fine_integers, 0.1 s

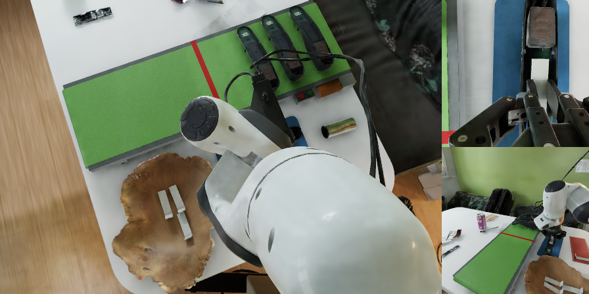R 505 87 61, 14 -37 -92, -93 -37 1, 18. Camera 298 178 854, 24 0 -97, 5 -100 1
50498,8742,6090,23745,-16118,4807,1809

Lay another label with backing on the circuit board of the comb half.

50578,8558,5299,23733,-16232,4758,39
